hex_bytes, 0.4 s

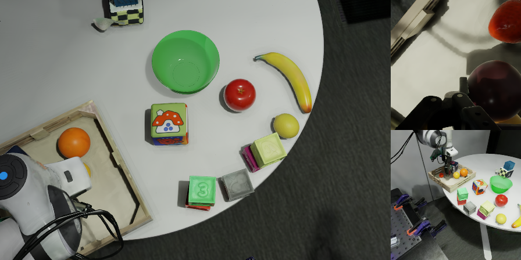R -273 1012 112, 1 100 -1, -94 1 33, 52. Camera 1070, 0 96 27, 100 0 0

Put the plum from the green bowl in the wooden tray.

7F28128D880D806808DCB
